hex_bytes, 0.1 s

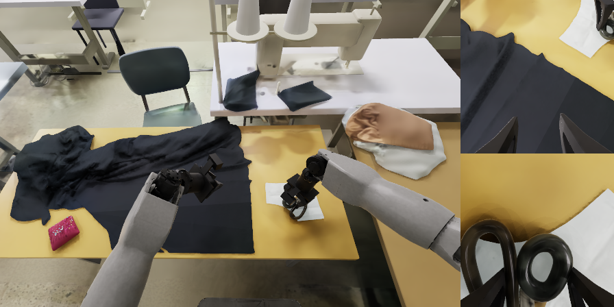R 215 818 326, -25 94 -22, -63 2 78, 53. L -64 682 341, 56 73 39, 57 1 -82, 37. Base. Head 0 58. Camera 834, -2 83 55, 100 3 0

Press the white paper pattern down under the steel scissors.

7FC8088157E67FA802DDF74A7CB7588518077A993F800800800800800
